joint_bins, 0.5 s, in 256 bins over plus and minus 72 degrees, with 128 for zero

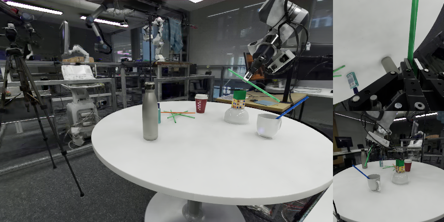R joints -6 7 -20 -121 44 101 -89, 502 -63 269, 5 68 -73, -70 54 47, 7. Camera 85 620 312, 81 -52 -26, -54 -84 1

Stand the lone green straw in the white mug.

109 136 121 120 157 112 77 21
